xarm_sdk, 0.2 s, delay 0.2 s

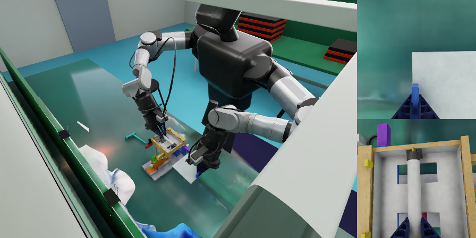R 359 -1 168, -23 50 -83, 97 22 -14, 13. L 335 268 171, 40 8 -91, 20 -98 0, 7. Camera 644 618 871, -39 -65 -65, -86 51 0
right.set_servo_cartesian([358.7, -0.8, 167.8, -170.7, -32.4, 97.7])
right.set_gripper_position(110)
left.set_servo_cartesian([334.9, 268.2, 170.9, 179.9, -23.8, 11.8])
left.set_gripper_position(58)

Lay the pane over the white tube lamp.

right.set_servo_cartesian([358.8, -0.9, 167.9, -170.7, -32.4, 97.6])
right.set_gripper_position(0)
left.set_servo_cartesian([320.9, 233.7, 180.7, 179.7, -24.6, 12.4])
left.set_gripper_position(0)
